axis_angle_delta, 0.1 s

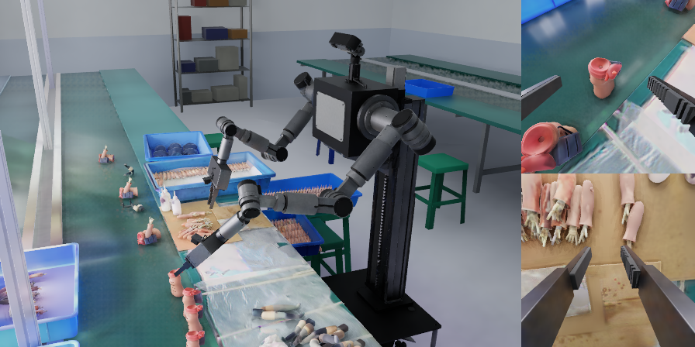R 499 -186 69, 27 -5 -96, -4 -100 4, 33. L 693 285 91, 48 -51 -71, -72 -70 1, 92. Camera 943 1614 869, -32 -88 -34, -94 34 0

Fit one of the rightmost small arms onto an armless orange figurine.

right position: 0.9 -2.2 0.4; rotation: 0.13 -0.32 -0.94 10.6; gripper: 3.1
left position: 0.0 0.0 0.0
